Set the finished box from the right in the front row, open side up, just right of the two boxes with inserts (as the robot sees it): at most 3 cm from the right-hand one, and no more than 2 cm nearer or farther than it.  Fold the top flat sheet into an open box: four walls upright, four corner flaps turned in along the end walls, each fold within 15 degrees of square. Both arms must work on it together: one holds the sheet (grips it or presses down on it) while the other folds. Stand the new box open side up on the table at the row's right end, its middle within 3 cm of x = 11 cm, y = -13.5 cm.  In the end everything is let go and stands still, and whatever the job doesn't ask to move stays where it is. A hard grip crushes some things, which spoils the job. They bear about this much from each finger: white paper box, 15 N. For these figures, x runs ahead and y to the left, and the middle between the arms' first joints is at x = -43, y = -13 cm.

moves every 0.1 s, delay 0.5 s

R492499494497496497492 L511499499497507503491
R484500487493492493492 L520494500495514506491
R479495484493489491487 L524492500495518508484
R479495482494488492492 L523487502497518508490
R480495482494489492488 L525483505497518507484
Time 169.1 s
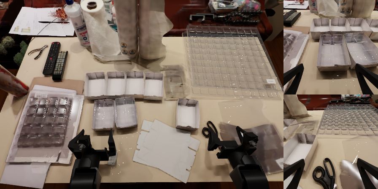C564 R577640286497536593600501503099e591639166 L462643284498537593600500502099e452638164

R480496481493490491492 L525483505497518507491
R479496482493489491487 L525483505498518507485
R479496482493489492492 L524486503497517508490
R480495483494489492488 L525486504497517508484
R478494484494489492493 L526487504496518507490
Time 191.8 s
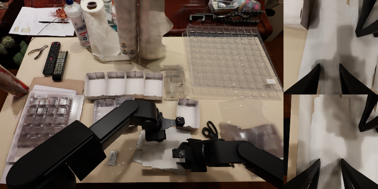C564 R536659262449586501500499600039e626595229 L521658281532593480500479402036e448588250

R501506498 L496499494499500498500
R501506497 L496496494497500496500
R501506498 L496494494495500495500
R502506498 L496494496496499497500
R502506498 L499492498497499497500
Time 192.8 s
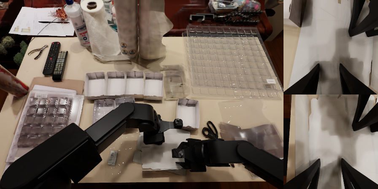C564 R535659263448586501500499600039e626595229 L520658278535591477500476403037e445588248

R504506498 L502491501
R504506498 L502490502
R504506498 L503491501
R504506498 L503492501
R504506498 L503494502
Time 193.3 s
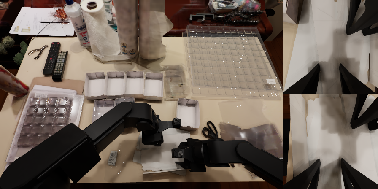C564 R535659263448586501500499600039e626595229 L519657277535590474501472404037e445588248

R504506498 L502495502
R504506498 L502496501
R504506498 L502497501
R504506498 L502499500
R504506498
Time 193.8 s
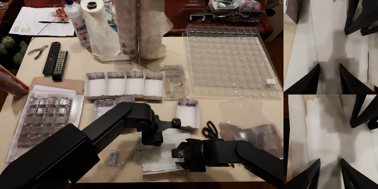C564 R535659262448586501500499600039e626595229 L519657277536590474501472404037e444588248

R504506498
R504506498
R504506498
R504506498
R504506498
R504506498 L500500502499493500500
R504506498 L499500504498486500500
R504506498 L494504504499490500500
R504506498 L487514501499495501500
R504506498 L483517499499496503500
R504506498 L484513499499497504500
R504506498 L483510500499497504500
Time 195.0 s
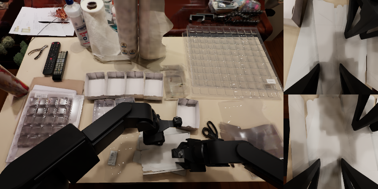C564 R535659262448586501500499600039e626595229 L522655277539589476505471404037e444588248

R504506498 L485508499500497503500
R504506498 L485507499500497503500
R504506498 L485506500499497503500
R504506498 L486504501499497503500
R504506498 L486502502500497503500
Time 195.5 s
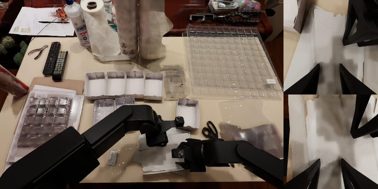C564 R535659262448586501500499600039e626595229 L524655276542587476508470405037e443590247

R504506498 L486499501500497501500
R504506498 L486498501500496500500
R504506498 L486499500500495499500
R504506498 L487500497500496498500
R504506498 L488503495502496499491
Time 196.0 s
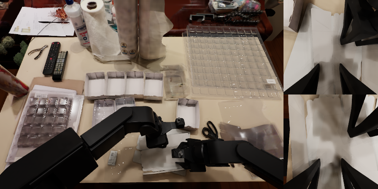C564 R535659262448586501500499600039e626595229 L523654274542588476508471405037e442590246

R504506498 L488505496504496500491
R504506498 L487504495506497500495
R504506498 L487505497504497500500
R504506498 L487506500501498501500
R504506498 L487508505500497503500
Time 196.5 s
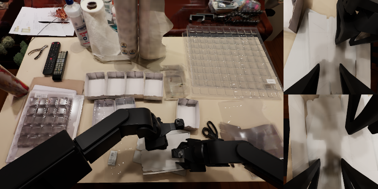C564 R535659262448586501500499600039e626595229 L523650273546586478509471405035e438590245

R504506498 L487508506500496503500
R504506498 L488507506500497503500
R504506498 L487507505500497503500
R504506498 L489507505500497502500
R504506498 L492506503
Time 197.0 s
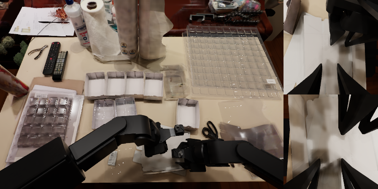C564 R535659262448586501500499600039e626595229 L524649270549585483508476403028e434591242

R504506498 L496503501
R504506498 L498501501
R504506498 L499501502
R504506498 L499501501
R504506498
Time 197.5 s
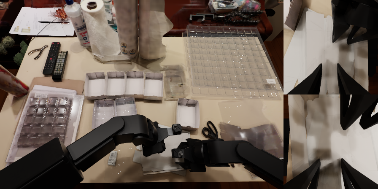C564 R535659262448586501500499600039e626595229 L521650270549586484510477403028e433591241

R504506498
R504506498
R504506498 L496502511497500504510
R504506498 L494504520494501507510
R504506498 L499502521495499505506
R504506498 L507498522500500503500
R504506498 L505500516500502503500
R504506498 L504503515500502503500
R504506498 L505499512
R504506498 L505499508501501502500
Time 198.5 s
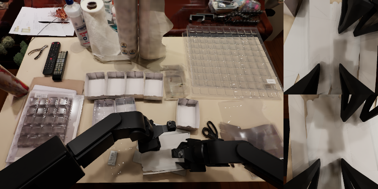C564 R535659262448586501500499600039e626595229 L517654274543588480513471405036e434591242

R504506498 L506500503
R504506498 L508500501
R504506498 L507500501
R504506498 L506502500
R504506498 L506504499
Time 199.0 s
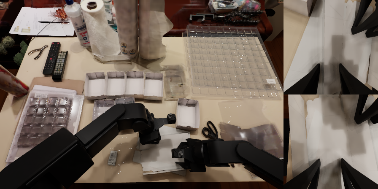C564 R535659262448586501500499600039e626595229 L517657279540589478514470405036e440590246

R504506498 L506506498
R504506498 L506504500
R504506498 L506503500
R504506498 L506503500
R504506498 L506503500
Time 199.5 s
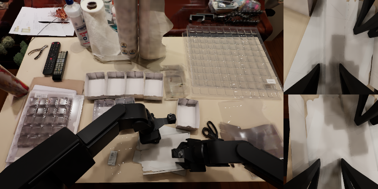C564 R535659262448586501500499600039e626595229 L517658279540589478513471405036e441590246

R504506498 L506503500
R504506498 L506503500
R504506498 L506503500
R504506498 L506503500
R504506498 L506503500
R504506498 L506503500
R504506498 L506503500
R504506498 L506503500
R504506498 L506503500
R504506498 L505502496
R504506498 L504501492
R504506498 L503501489
R504506498 L503502487500503502500
R504506498 L502502488500503501500
R504506498 L503502490
R504506498 L501499492
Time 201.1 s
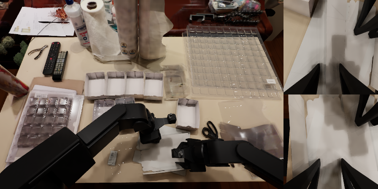C564 R535659263448585501500499600039e626595229 L517658280540589479514472405036e441590246

R504506498 L501496493
R504506498 L502493493
R504506498 L503491494500501498500
R504506498 L504489493499500495500
R504506498 L503488492498500494500
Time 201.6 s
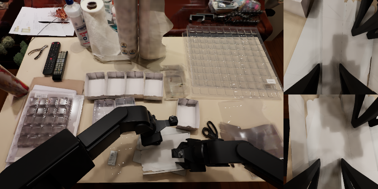C564 R535659263448585501500499600039e626595229 L518657278539590480514473405036e440590245

R504506498 L504489490498500494500
R504506498 L505491488499500494500
R504506498 L506493487502501495492
R504506497 L505494487504501496492
R504506498 L505493488506501497495
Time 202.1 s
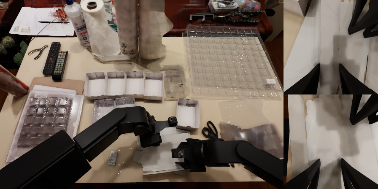C564 R535659263448585501500499600039e626595229 L517655276540590480515472405036e438590244

R504506498 L505493489505502497500
R504506498 L505495491502502497500
R504506498 L505496495
R504506497 L504497497
R504506497 L503497497
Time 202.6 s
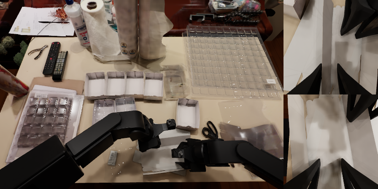C564 R535659263448585501500499600039e626595229 L517653273546587484515474405028e433591242

R504506498 L503497497
R504506498 L503497497
R504506498 L502498498
R504506497 L501499499
R504506498
R504506498
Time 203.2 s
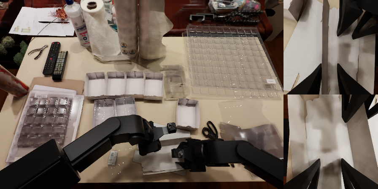C564 R535659263448585501500499600039e626595229 L518652271547587486514477404028e431592240

R504506498
R504506498
R504506498
R504506497 L503503498507501500485
R504506498 L505507497514501500485
R504506497 L505507493510501500484
R504506498 L502506493505501500494
R504506497 L501502499503501500500
R504506498 L501501498
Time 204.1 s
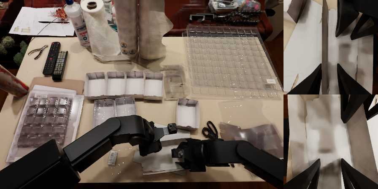C564 R535659263448585501500499600039e626595229 L519652272548587488513479403025e431592240

R504506497 L500500498500501500515
R504506497 L500499498500501500515
R504506497 L500494499500500500515
R504506497 L499489500500500501508
R504506497 L491478498501500498516
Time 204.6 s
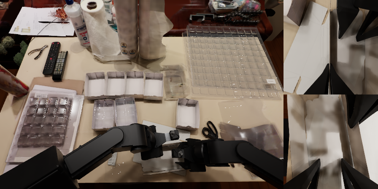C564 R535659263448585501500499600039e626595229 L520654271547588499513492401001e429594238

R504506498 L484469497503500495512
R504506498 L471477494505499494530
R504506497 L467488491506500492524
R504506497 L472497490504500494514
R504506497 L472507483502499494525
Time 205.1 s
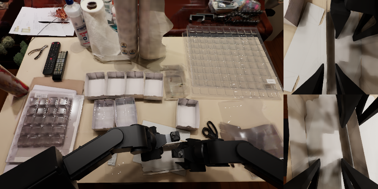C564 R535659263448585501500499600039e626595229 L520652270548588498512492401023e428593237

R504506497 L475507482504500491525e474504467
R504506498 L479506484501500494515e480504473
R504506498 L486512487500499495520
R504506498 L497510490502500493519
R504506497 L496514487500500495512
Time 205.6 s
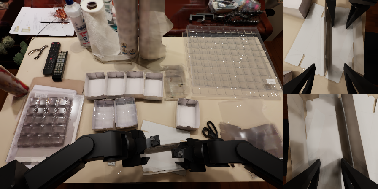C564 R535659263448585501500499600039e626595229 L507644267558581506513498401059e413590227

R504506497 L493512491
R504506497 L497509499500500500505
R504506497 L500509502501500500505
R504506497 L501511500
R504506497 L501513500
